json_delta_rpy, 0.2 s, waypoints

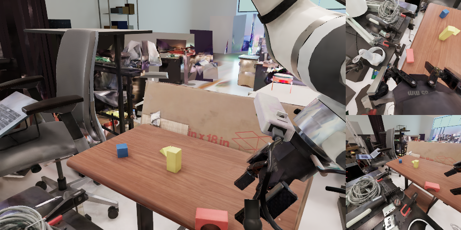R 454 -189 66, -25 55 -79, 91 42 0, 88. Camera 91 -318 369, 75 57 -34, 61 -80 0

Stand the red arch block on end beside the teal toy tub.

{"arm": {"position": {"x": -3.6, "y": -1.5, "z": -3.5}, "rotation": {"roll": 3.8, "pitch": 1.9, "yaw": 1.5}}}
